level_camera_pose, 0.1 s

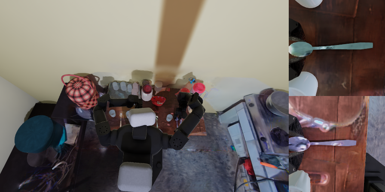R 375 1388 457, -8 95 -31, -100 -9 -1, 29. L -52 1387 495, -11 98 -14, -99 -12 -2, 29. Camera 1411, 2 88 47, 100 -2 0
R594847364492595469400491499029 L487847374489598486401488498029

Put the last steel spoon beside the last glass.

R594848365491595470400490498025 L487847374489598486401488498026
